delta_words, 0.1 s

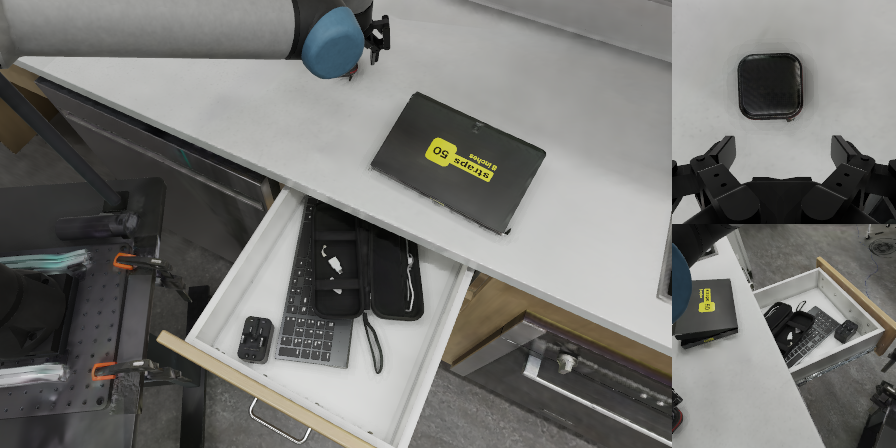R 21 584 642, 1 98 18, 100 -2 5, 85. Camera 653, 0 89 45, 100 0 0

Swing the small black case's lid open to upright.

R left 16 down 7 away 57 tipaway 1 ccw 1 tipleft 1 open 1
